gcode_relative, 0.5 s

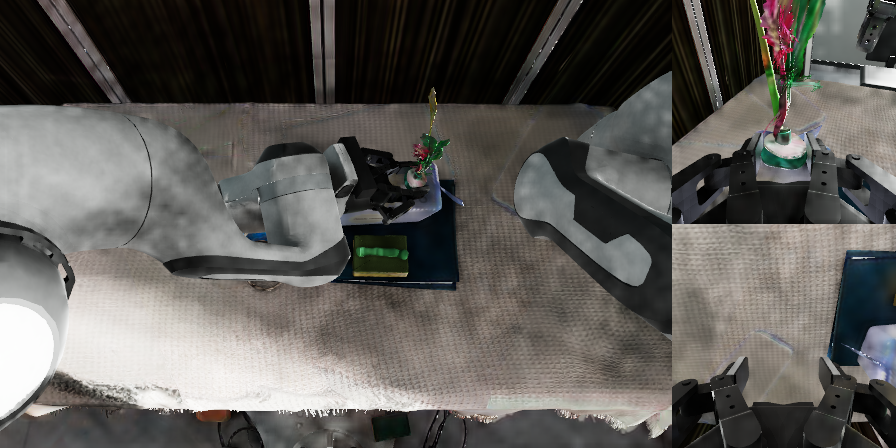R 538 -298 197, 17 1 -99, -7 100 0, 63. L 576 -97 136, 40 -84 -36, -90 -43 0, 38. Camera 201 4 851, 37 3 -93, 9 -100 1

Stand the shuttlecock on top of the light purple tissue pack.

T1 G91 G1 X0.0 Y0.0 Z0.0 A0.0 B0.0 C0.0 S63.3
T2 G91 G1 X0.0 Y-1.1 Z-9.9 A-0.3 B-0.1 C0.4 S37.8
